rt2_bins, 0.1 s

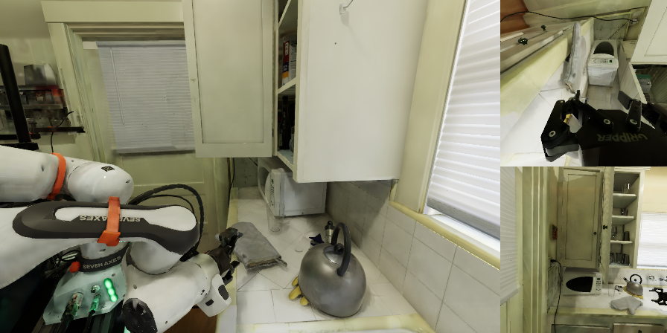R 362 -124 142, 75 61 -26, 21 15 97, 88. Camera 166 -644 546, 41 88 -24, 91 -42 -2

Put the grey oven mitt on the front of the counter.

0 128 128 127 128 128 128 0
